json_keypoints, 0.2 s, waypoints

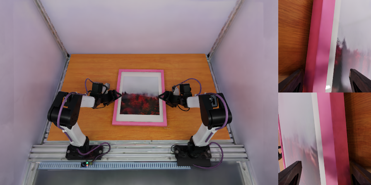R 335 -159 34, 38 67 -63, -14 -63 -76, 59. L 347 146 33, 43 -62 -66, 10 -69 71, 59. Camera -163 4 967, 51 -1 -86, 0 -100 1
{"right": {"points": [288.9, -240.0, 110.0, 340.3, -134.1, 64.2, 329.0, -184.2, 3.9]}, "left": {"points": [295.7, 220.2, 112.3, 351.4, 118.8, 61.6, 343.5, 173.6, 5.1]}}

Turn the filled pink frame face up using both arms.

{"right": {"points": [296.8, -243.3, 114.4, 346.5, -138.9, 63.0, 345.5, -196.4, 7.4]}, "left": {"points": [295.6, 224.1, 113.2, 346.1, 120.1, 62.0, 345.5, 177.7, 6.7]}}
